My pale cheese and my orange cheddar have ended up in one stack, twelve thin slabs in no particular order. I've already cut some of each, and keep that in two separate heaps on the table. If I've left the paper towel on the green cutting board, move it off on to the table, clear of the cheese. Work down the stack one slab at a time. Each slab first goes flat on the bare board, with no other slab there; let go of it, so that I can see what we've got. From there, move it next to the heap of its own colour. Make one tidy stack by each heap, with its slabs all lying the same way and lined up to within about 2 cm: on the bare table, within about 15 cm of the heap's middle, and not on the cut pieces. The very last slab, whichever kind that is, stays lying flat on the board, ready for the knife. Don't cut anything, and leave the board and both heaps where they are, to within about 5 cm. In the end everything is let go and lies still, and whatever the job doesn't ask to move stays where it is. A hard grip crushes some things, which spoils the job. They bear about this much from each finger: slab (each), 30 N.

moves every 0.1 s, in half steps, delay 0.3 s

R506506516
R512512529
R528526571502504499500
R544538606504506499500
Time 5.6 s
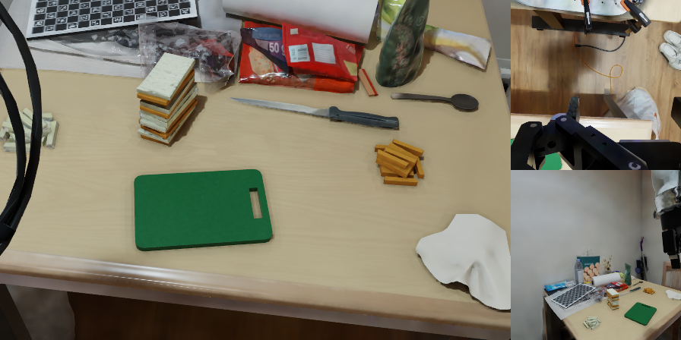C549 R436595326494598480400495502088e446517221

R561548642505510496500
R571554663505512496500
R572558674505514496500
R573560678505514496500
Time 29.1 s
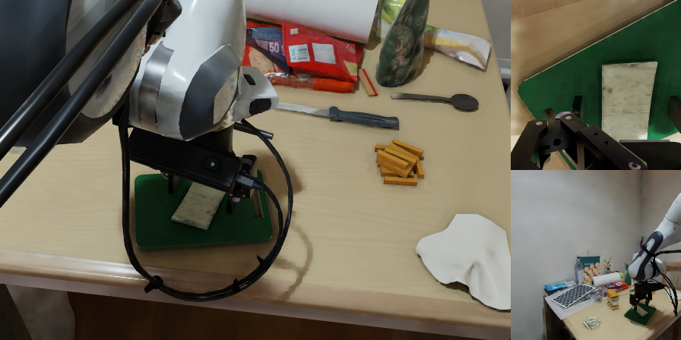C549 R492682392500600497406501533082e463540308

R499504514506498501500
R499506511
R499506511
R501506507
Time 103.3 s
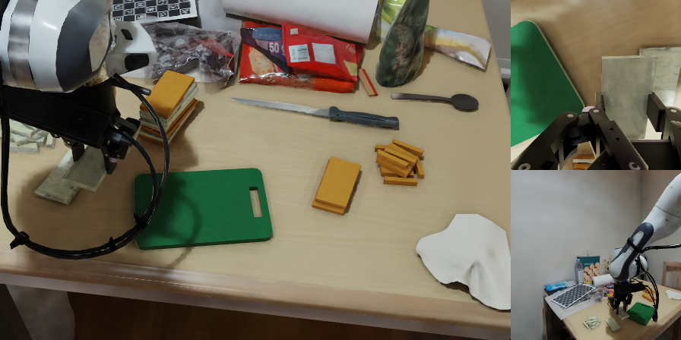C549 R452673400498600500405498532044e447536306

R495568522
R502560524
R502542527505502496490
R502526527506502498490
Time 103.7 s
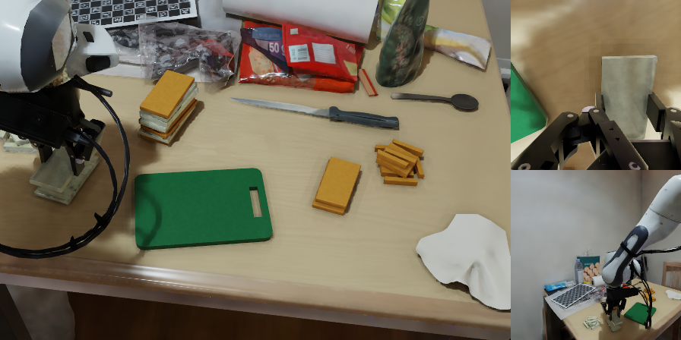C549 R443677401499600498405499532044e444539308

R501518526506504498490
R501514526506504498490
R501514523506504498490
R501516523506504498490
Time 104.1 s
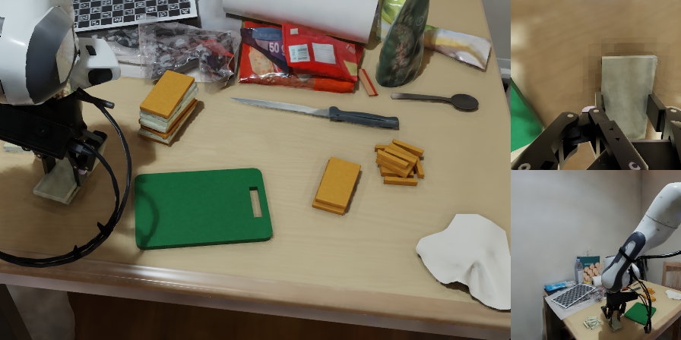C549 R443682401499600497405500532044e443542311

R500516518506502498490
R497514513
R498508507
R498502504
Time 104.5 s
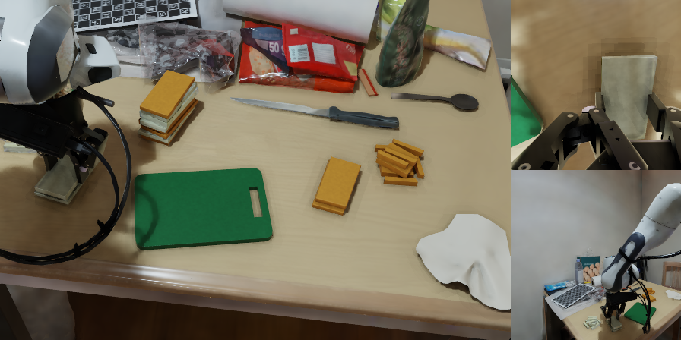C549 R443682403500600499405501533044e443542312

R501496502
R500496500
hold
hold
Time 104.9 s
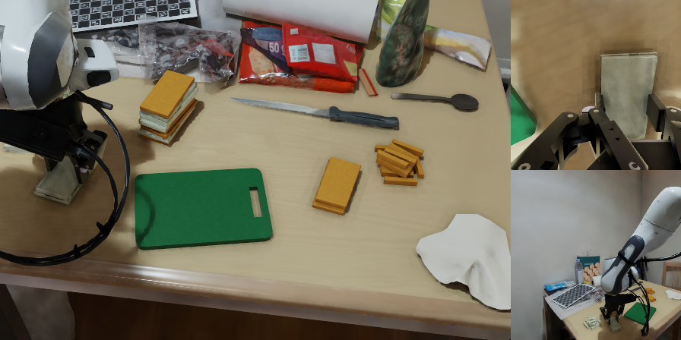C549 R443684404501600500406501533044e443544313

hold
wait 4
R500498497498500501538
R500498497498500501538
R500498497498500501537
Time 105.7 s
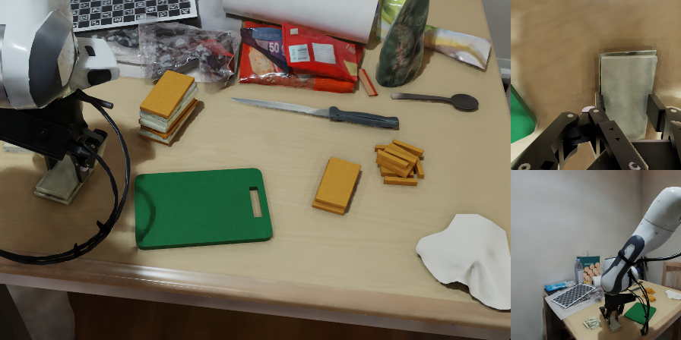C549 R443684404500600500406500533044e444544313

R500498497498500501527
R500498497498500501517
R500498497498500501507
hold
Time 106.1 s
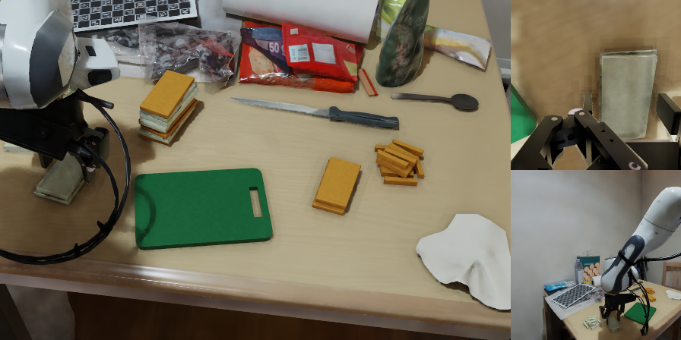C549 R443684404500600500406500533070e444544313

hold
R497498497
R497498497
R497498497
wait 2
R500480500
R500462500
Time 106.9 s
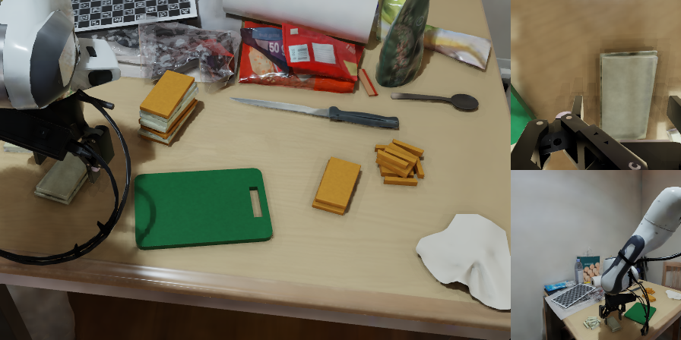C549 R443684404500600500406500533082e444544313

R518426519
R541396536
R575390568
R603396592502502499500
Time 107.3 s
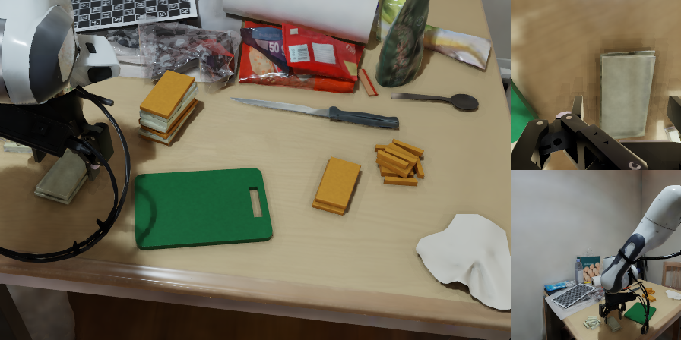C549 R443681404500600499406500533082e444543312

R624428611
R631460623
R622498627500502500500
R613528629
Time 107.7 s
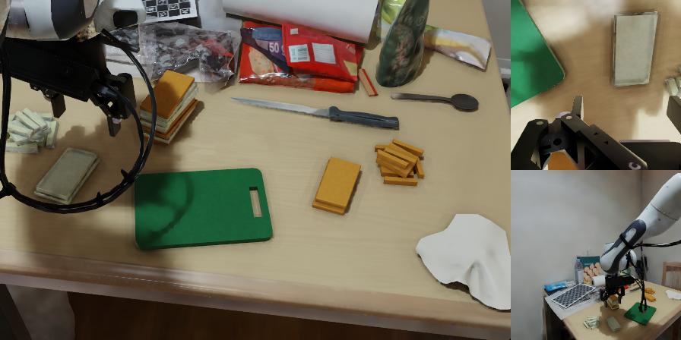C549 R453664413500600500406500534082e448540310

R578566606
R549590584
R520590559
R503578541
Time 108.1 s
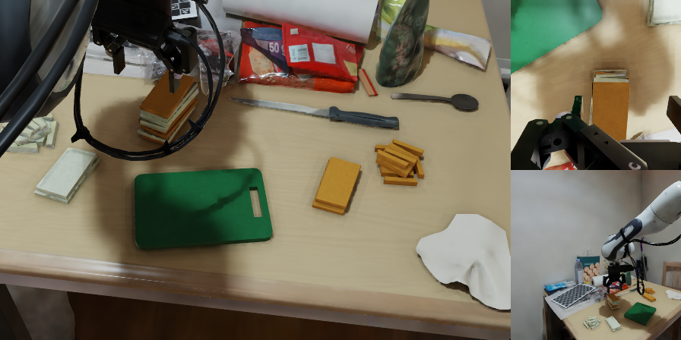C549 R472657426499600500407499536082e455548315

R497550531
R498528525
R497514521
R497512518
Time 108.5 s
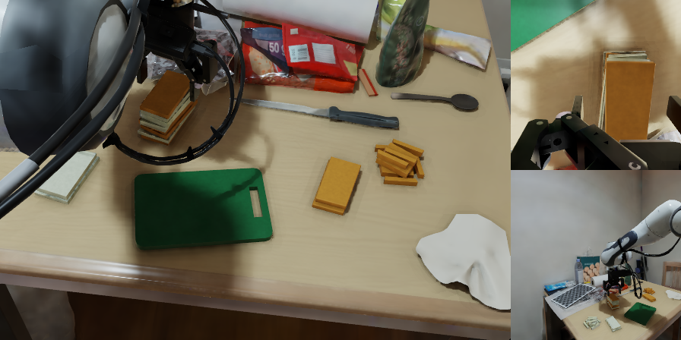C549 R477668432499600499407499536082e458559322

R496512514
R498514507
R501510504
R504506502
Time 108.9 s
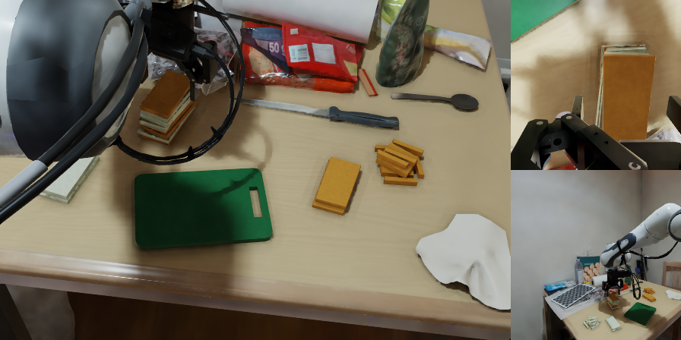C549 R477669435499600500407499536082e458562323

R504500499
R504496499
R502496499
R500496497
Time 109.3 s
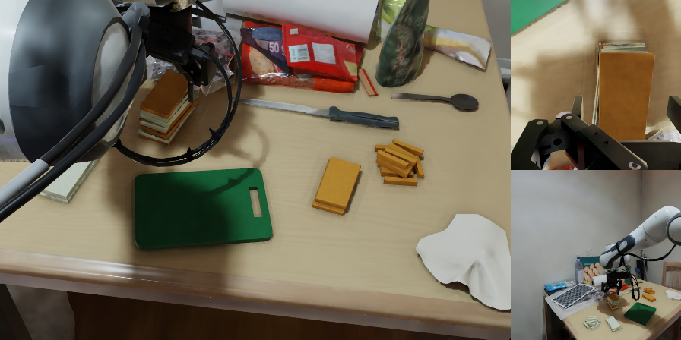C549 R476671435499600500406500535082e458564324

R497498497
R497498497
R499498496
R499498496
R500498497
R500498497500500500460
R500498497500500500460
R500498497500500500460
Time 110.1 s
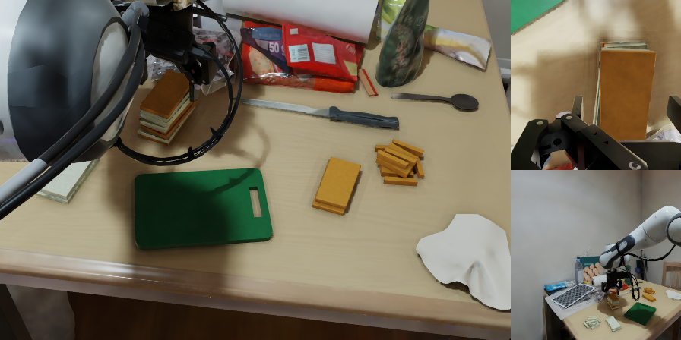C549 R477671436500600500406500535082e457564324

R499498496500500500465
R499498496500500500476
R499498496500500500486
R499498496500500500486
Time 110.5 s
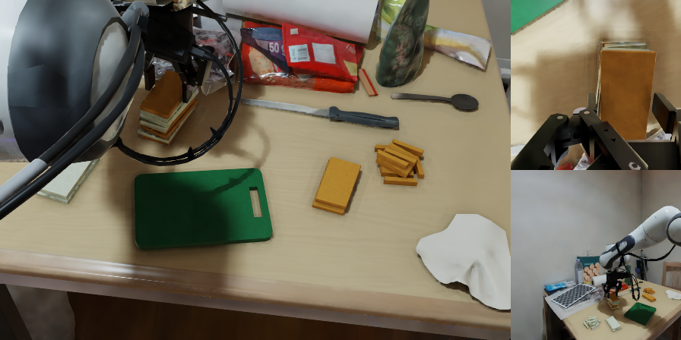C549 R477671436500600500406500535053e457564324

R500498497500500500486
hold
hold
hold
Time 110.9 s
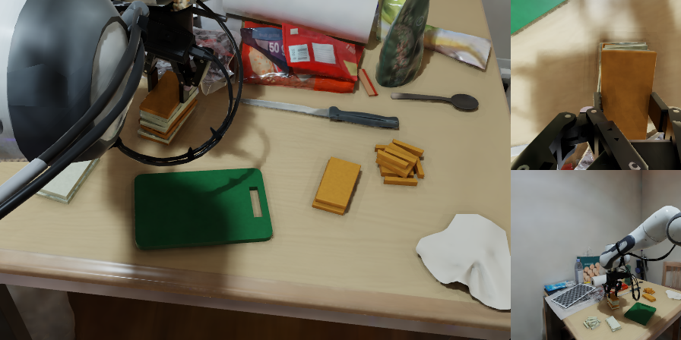C549 R477670435500600500406500535048e457564324

hold
hold
hold
hold
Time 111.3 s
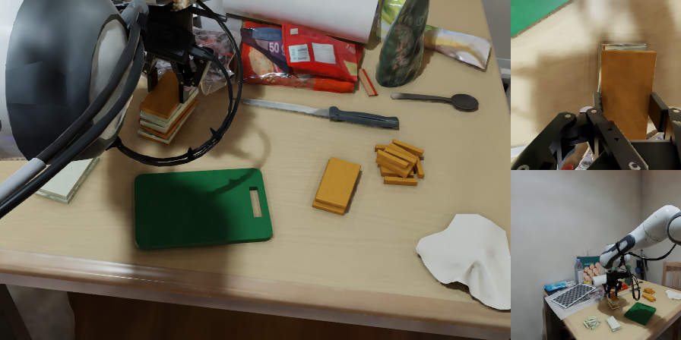C549 R477670435500600500406500535048e457563324

hold
R500490503
R500478503
R500462503
R500450500
R499452496
R499460490
R500478487
R500490487
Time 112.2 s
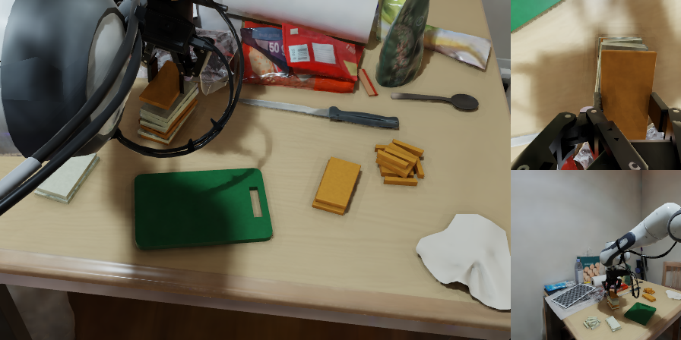C549 R477665437500600502406499535048e457562323

R500498487
R501502489
R499500490
R501500492
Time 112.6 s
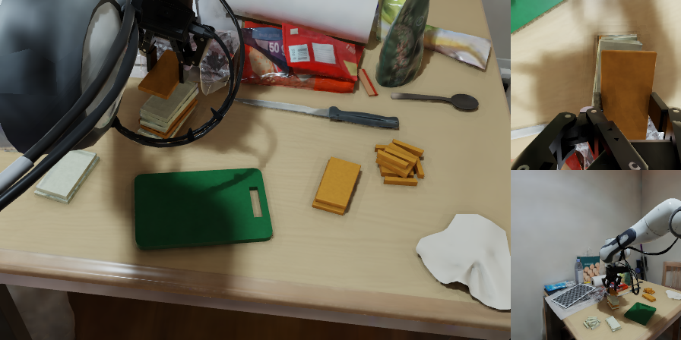C549 R477661437500600502406499535048e457559322

R501498494
R502498496
hold
hold
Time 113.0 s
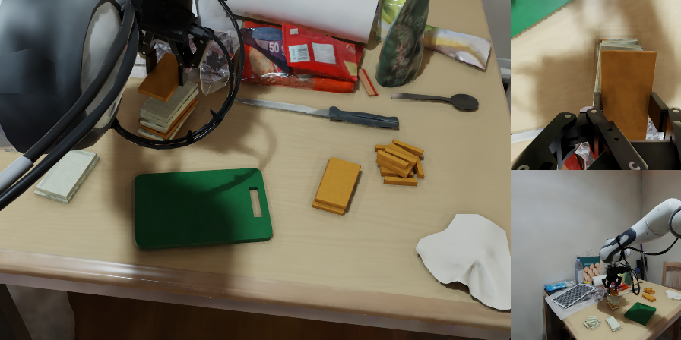C549 R476662436499600501406499535048e457559322

hold
hold
hold
hold
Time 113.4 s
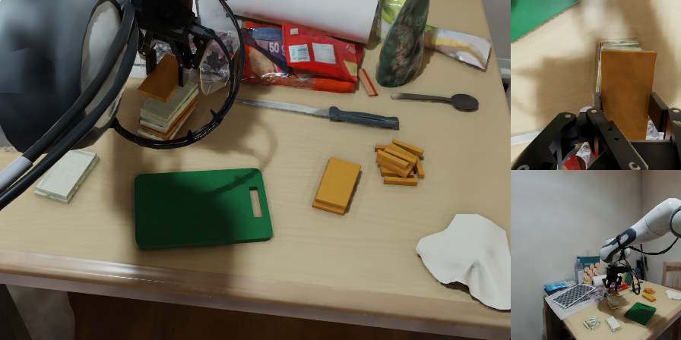C549 R477662435499600500406500535048e457559322

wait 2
R507502486
R513504468
R530510423
R542512384
R551520348
R554524325
R547536322
R538546333
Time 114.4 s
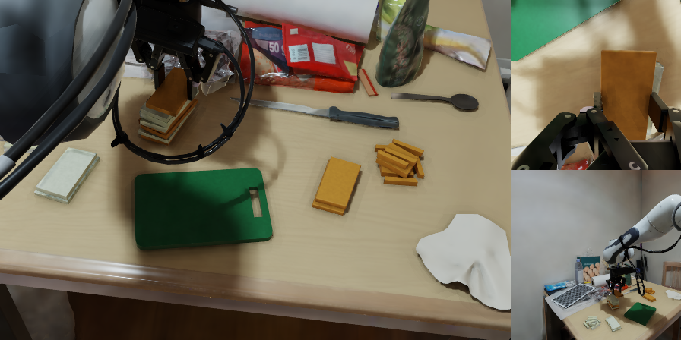C549 R481664427501600498406501535048e458554319

R524556360504498502490
R514564389506498501490
R504562427507498502490
R498560457507500502490
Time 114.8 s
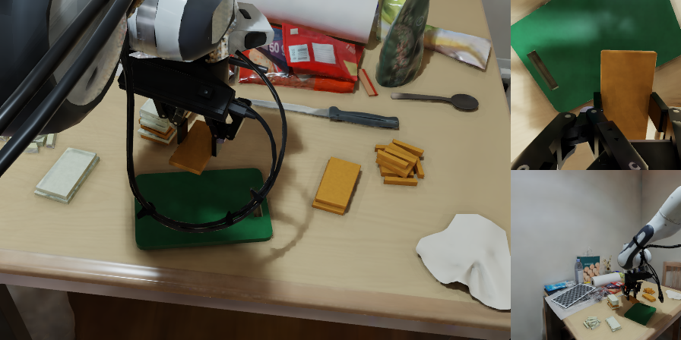C549 R491670405501600497406502535048e460542310

R495546481507500502490
R493538498507502502490
R495526507507502502490
R495520509508502504490
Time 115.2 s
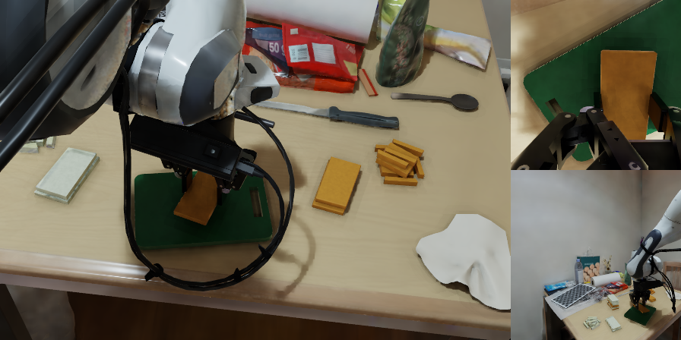C549 R493679393501600496406502534048e461540308

R495514509508502504490
R493512511508502504490
R495512509508502504535
R495512509507502502535
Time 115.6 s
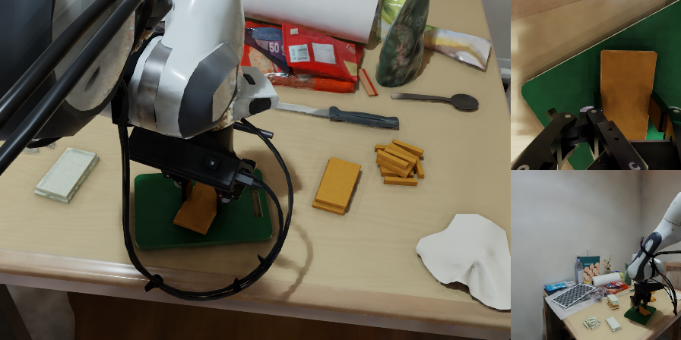C549 R493682392501600496406502534048e462541309

R497510505507502502535
R497508503504500502524
R497504500501500502515
R499502498500500500505
